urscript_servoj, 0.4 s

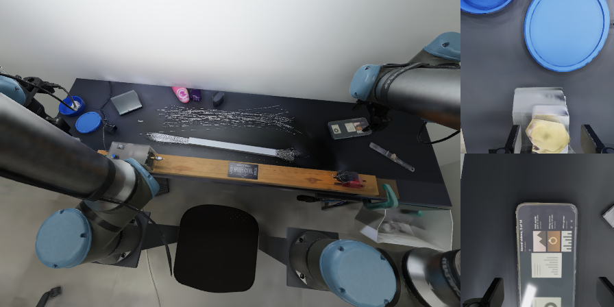R joints -95 -104 -118 -48 92 69, 479 -481 65, 0 0 -100, -97 -26 0, 87. L joints -33 -93 -129 -52 98 57, 296 582 69, -14 0 -99, 0 -100 0, 59. Camera 49 -38 671, 38 3 -93, 10 -99 1
servoj([-1.6660, -1.8132, -2.0626, -0.8295, 1.5980, 1.2093]) # right
rq_move(1) # right
servoj([-0.5741, -1.6298, -2.2512, -0.9095, 1.7150, 0.9918]) # left
rq_move(82) # left

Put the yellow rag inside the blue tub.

rq_move(0) # right
servoj([-0.5741, -1.6321, -2.2521, -0.9063, 1.7150, 0.9918]) # left
rq_move(138) # left
